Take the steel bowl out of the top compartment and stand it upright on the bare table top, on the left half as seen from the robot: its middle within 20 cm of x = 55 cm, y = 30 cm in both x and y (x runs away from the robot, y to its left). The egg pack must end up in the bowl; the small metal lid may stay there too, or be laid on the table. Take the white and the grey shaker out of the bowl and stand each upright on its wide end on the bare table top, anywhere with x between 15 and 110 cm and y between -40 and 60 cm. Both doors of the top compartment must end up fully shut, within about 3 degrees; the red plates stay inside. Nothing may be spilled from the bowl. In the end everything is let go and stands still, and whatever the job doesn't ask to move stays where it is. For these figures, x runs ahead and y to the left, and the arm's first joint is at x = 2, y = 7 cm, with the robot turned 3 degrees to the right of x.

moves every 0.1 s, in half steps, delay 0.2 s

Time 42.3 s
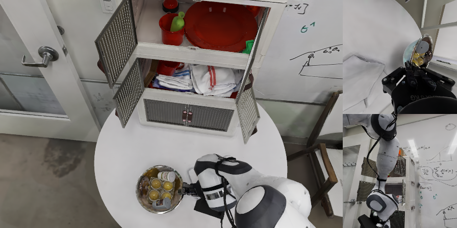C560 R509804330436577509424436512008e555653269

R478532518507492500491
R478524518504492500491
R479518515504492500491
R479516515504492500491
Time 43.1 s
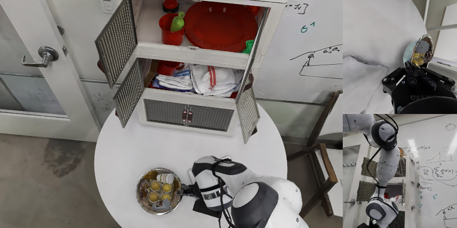C560 R508814332436577507424436509008e555662273

R478506509506494501491
R478506509506494501491
R478506509506494501491
R478506509506494501491
R478506509506494501491
R478506509506494501491
R478506509506494501491
R486504504503496501491
R494502501502498499491
R494502501502498499525
R494502501502498499525
R494502501502498499524
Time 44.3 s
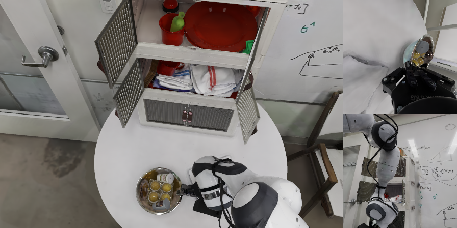C560 R508814332436577508424436509008e555663273

R489498505503498501516
R485498507503498501507
R485496507
R487496506
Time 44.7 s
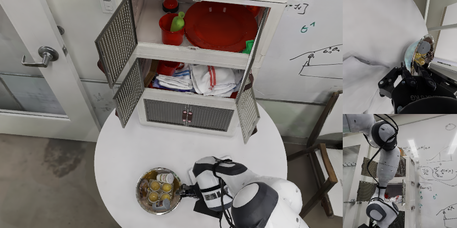C560 R509815331437577507424436510033e555663273

R492498505
hold
hold
hold
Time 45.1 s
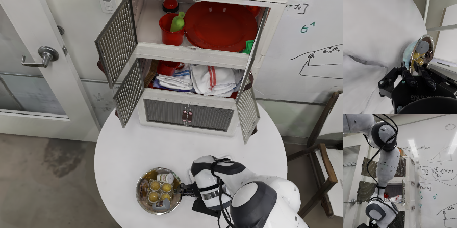C560 R507814332436577507424436509033e555663273

hold
R521454496496502498500
R539412494492506495500
R535366492484512489500
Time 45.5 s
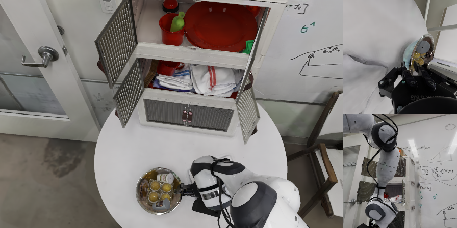C560 R507814332437577508423436508033e555662273

R520330487475520483500
R503358479477514486500
R477378474469516481500
R459400472465522477500
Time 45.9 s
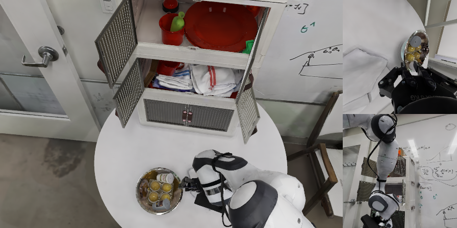C560 R512802335441581509421441515033e551651272

R443418477459528472500
R439428482458530467500
R447440486458530463500
R456450490459532462500
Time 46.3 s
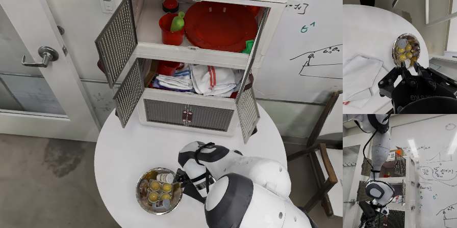C560 R505789335449586502418451532033e539635273

R469462489459534462500
R480470487459534462500
R488478484459534464506
R492482486457534465506
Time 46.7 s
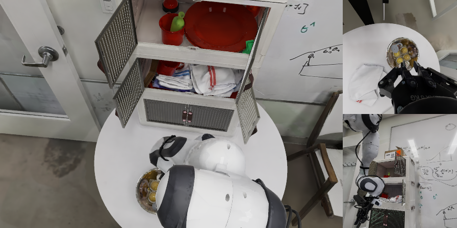C560 R496784335465593491418474551033e519627278

R495488492458534467507
R495492496458534467500
R497498499463536464505
R498506504467538462500
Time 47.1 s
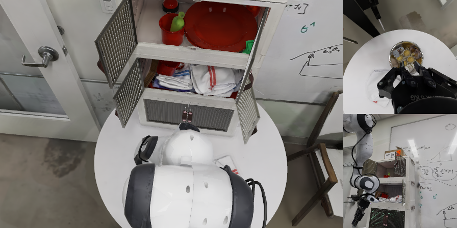C560 R492784334478595478425498566040e507626280

R500516507476540458500
R500522512483542458500
R504526514494542457500
R505524516503540456500
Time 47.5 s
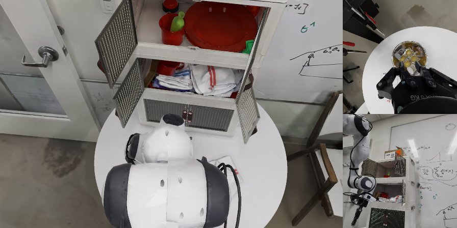C560 R490784335489595470440518578044e498628283

R508524521515538455500
R508524524523536457500
R508524521528534459500
R511524517529532460500
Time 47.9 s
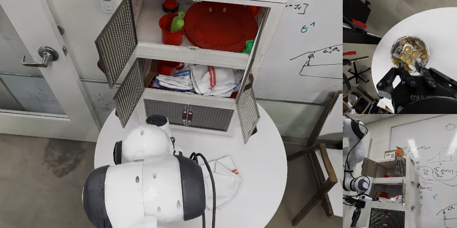C560 R489788338503596473461525588044e488630285

R512522516532530461500
R512522516534530460500
R513522518534530460500
R512522519534528460500
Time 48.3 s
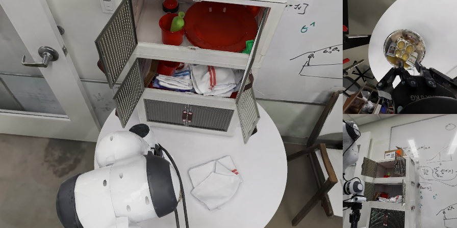C560 R489792341516598486477518596044e477633284

R513520520533526463500
R513518520531524466500
R515516521529520470500
R517514523525520472500
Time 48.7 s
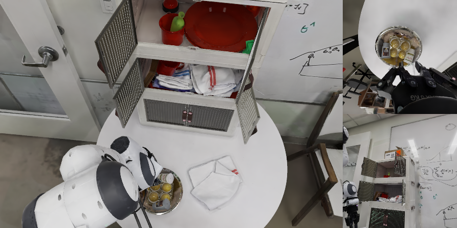C560 R489795344534594500494502600044e458640280

R516512525525520475500
R513512528525520475500
R509510525521516480500
R508506521515512486500
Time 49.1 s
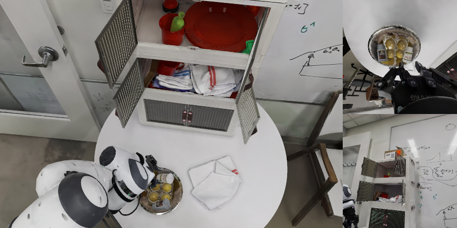C560 R489798345546588507502491600044e444648275

R510502515508508490500
R510498513504506495500
R511494510502506496500
R508494509502506499500
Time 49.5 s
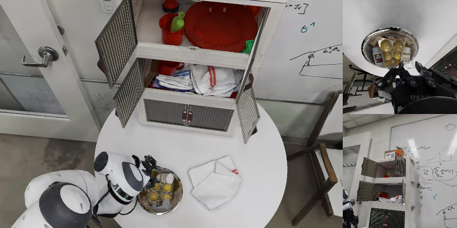C560 R489799347552585512504484599044e438655272

R505496504
hold
R500500496
R500502496
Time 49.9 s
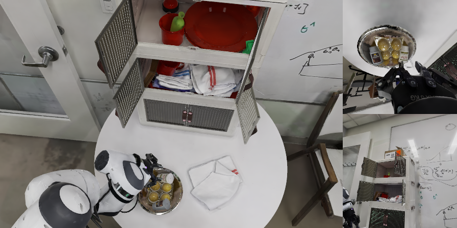C560 R490799349553584512506482598044e437655272

hold
hold
hold
R504508495497508488500
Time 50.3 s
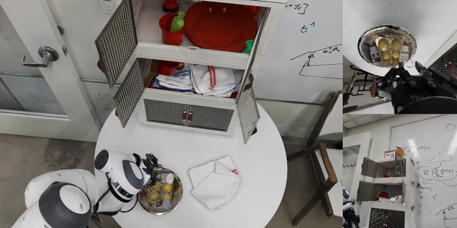C560 R491799348553584511506483598044e437655272

R510516494497514476500
R511522495498518466500
R513526499499518461500
R517532504500518458500
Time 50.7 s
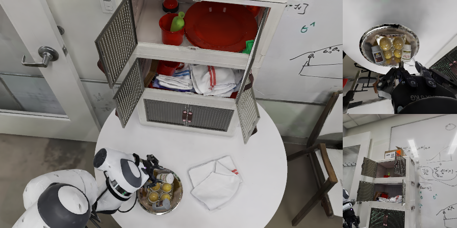C560 R492799346558581506511485598044e436658271

R518536510499516461500
R518530517500510469500
R515528521502504480500
R514522522503502489500
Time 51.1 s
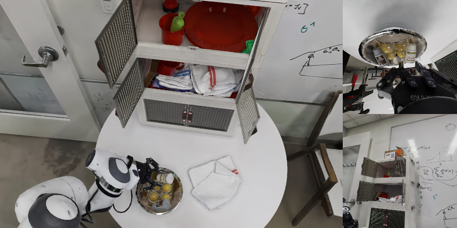C560 R493804344572569496519485597044e431669269

R510518520503500493500
R506518517
R505518516
R506520513
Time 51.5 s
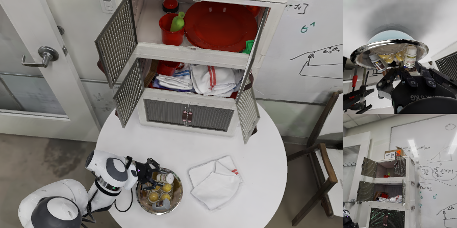C560 R494808345576564496519484597044e430677269

R507516512
R505512508
R504508507
R501506506
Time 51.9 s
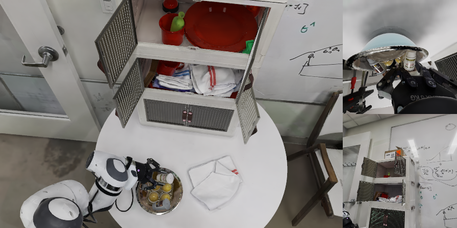C560 R494810346577564497519483597044e430680269

R501504506
R503504505501502502460
R502504503501502502460
R503504501500500500460
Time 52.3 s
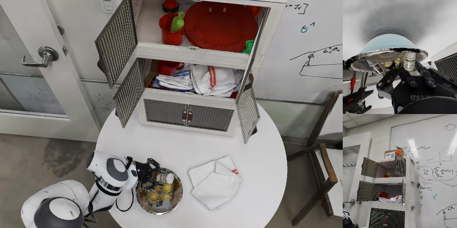C560 R494810347577564497519483597043e431680269

R500504500498500501465
R499502498498500501465
R499502498498500501465
hold
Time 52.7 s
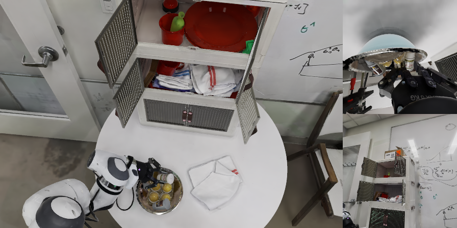C560 R495810347577564496519482596034e431680270

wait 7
R496462500
R490424499
R477396500502490496490
R467374500502480492490
R455380493504470488490
R449398487505464485490
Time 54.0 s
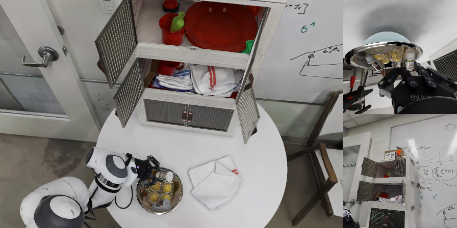C560 R493805349577564498518482597034e430677269

R464430485467444485490
R483456487429424485490
R500472496399414485490
R506482499382412489490
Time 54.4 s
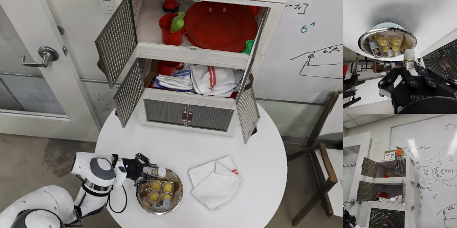C560 R486793349581559508501486599034e425669261

R503486498373412490490
R499488498372412491490
R495486496370412489490
R494484490371412486490
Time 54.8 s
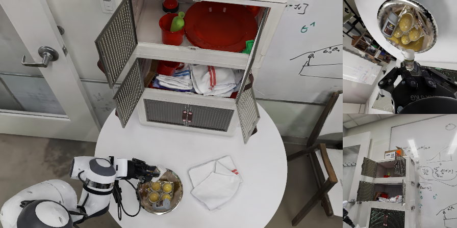C560 R487792349582555513456548575034e430663265

R493484488369412483490
R492486491371410482490
R493488493371410482490
R497490492371408482490
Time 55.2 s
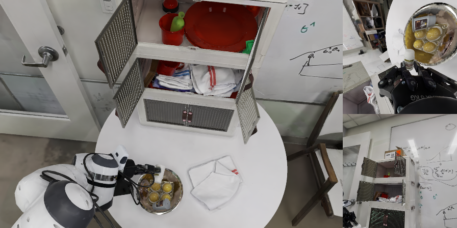C560 R487791349581557513442581504034e439655274

R499492491370408480490
R500494488370408480490
R500496488371408479490
R499498487371408479490
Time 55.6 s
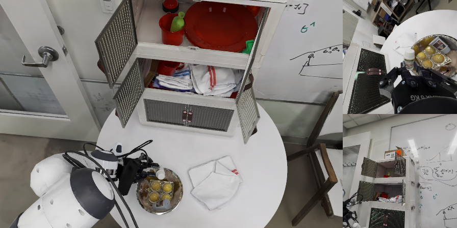C560 R486790350581558512466562429034e448651280

R470504486409428479490
R440510483448446478490
R416516482479456478490
R429518481491470482490
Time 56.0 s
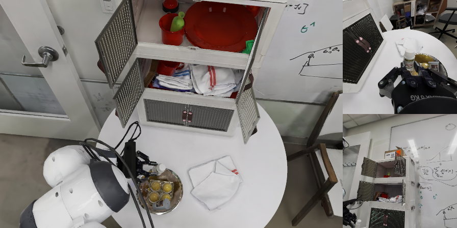C560 R486790350581558513504516401034e453650283

R428524483497472480490
R428528486501470478490
R421530490501468476490
R440528490502474480490
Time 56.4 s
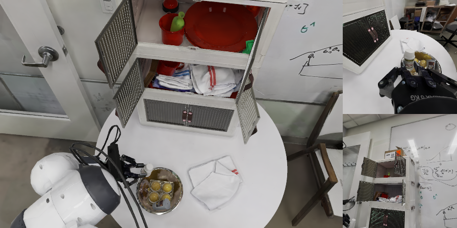C560 R473790349581553524524507403034e448652280

R439540489503474479490
R436550493505472478490
R431558491506468475490
R443580491507470477490
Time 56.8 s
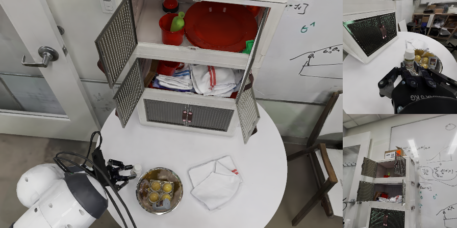C560 R463792349581547533535505407034e442657278

R459598490507472477490
R474608493506476480490
R488596496507482484490
R493588497508486486490
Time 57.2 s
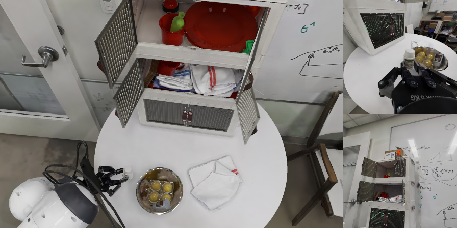C560 R453801348580539546550501413034e436669274

R496576498507488489490
R495568496506490491490
R496560493506490491490
R495552492506490494490
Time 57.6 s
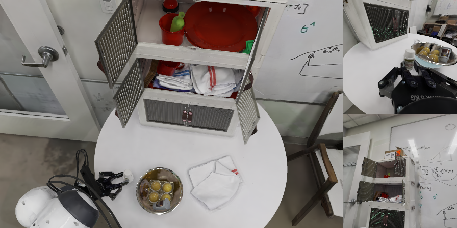C560 R452811349579535551554500416034e434681274

R496546490506492494490
R498540489506492494490
R500538488506492494490
R499536487505492492490
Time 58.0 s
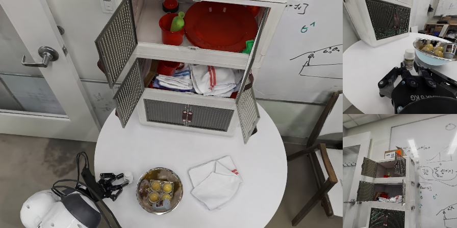C560 R451817349578534552556500417034e434688273

R500536486505492492490
R500532486503492493490
R500528486503494493490
R500522486504494495490
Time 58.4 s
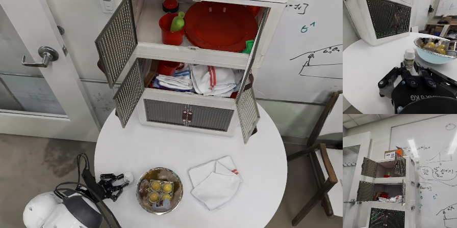C560 R451820350578533553557500418034e434692273

R500518486504494495490
R499516484502494496490
R501516483501494494490
R502514485502494496490
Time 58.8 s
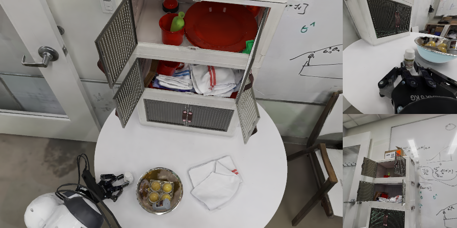C560 R451821350578532554557500418034e434694273

R502510492502496496490
hold
hold
R502500503
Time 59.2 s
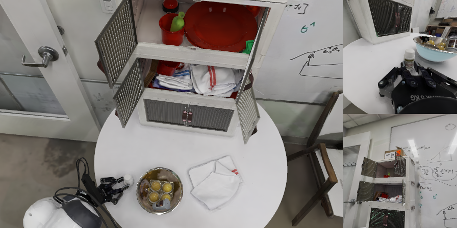C560 R451823347577530556559499419034e434695271

hold
hold
hold
hold
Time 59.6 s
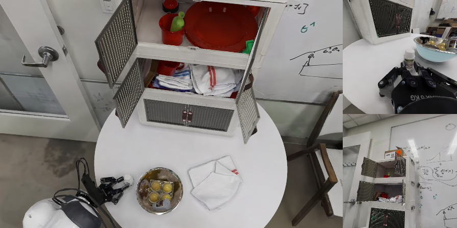C560 R451823348577529556559499419034e433696270

hold
R502504499
R502506499
R502506499499502503523
R502506499499502503523
R502506499498502501523
R502506499498500501517
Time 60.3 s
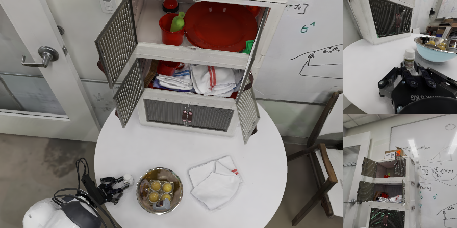C560 R451823348577529557559499419036e433696271

R502506499498500501508
R502506499
R502504499
hold
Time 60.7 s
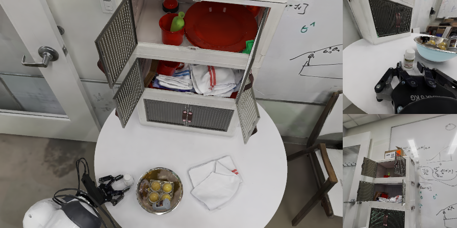C560 R451823348577530556559500419057e433696271

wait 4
R483464487498502501500
R465428475498504504500
R464390468493510511500
R471356464486516516500
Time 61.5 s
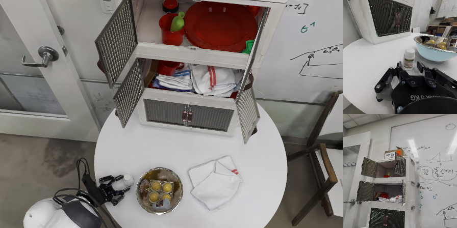C560 R450823348577530556559500419057e433694271

R511356458481522522500
R552370451475526528500
R588404445471528530500
R608430442471526530500
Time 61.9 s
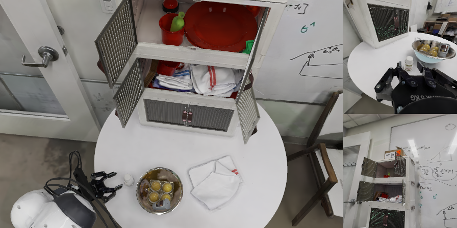C560 R445809346578538550553502415057e434679273

R598450441475522525500
R591458438477520524500
R586458437477518524500
R573460443479516520500
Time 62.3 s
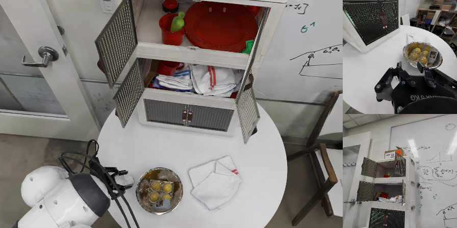C560 R459801343577554534540499409057e444659280

R575456446479518523500
R578454447479518523500
R571456451481516522500
R548462460519542523488
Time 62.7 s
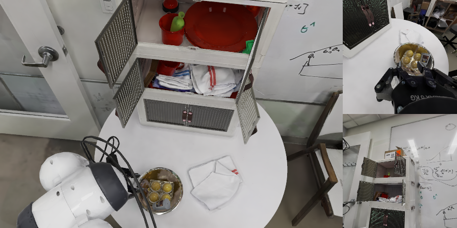C560 R471798338574564521531495405057e454650283

R522468467557570523488
R501474471587592521490
R495478473596600518500
R496480479574576513500
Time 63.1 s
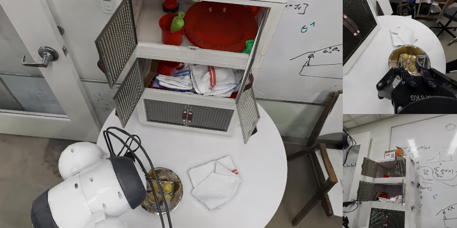C560 R479796336569571512507510401045e462643285

R500480481578578512500
R502478485588588513500
R503478486598600514500
R502476485575576510500
